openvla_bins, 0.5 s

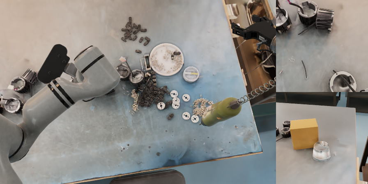R 313 -199 740, -30 -55 78, 93 -36 10, 64. L -182 -18 798, -31 9 95, 43 -88 22, 24. Camera 845, 0 -25 -97

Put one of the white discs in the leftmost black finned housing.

128 128 128 128 128 128 255 117 126 140 118 146 122 81
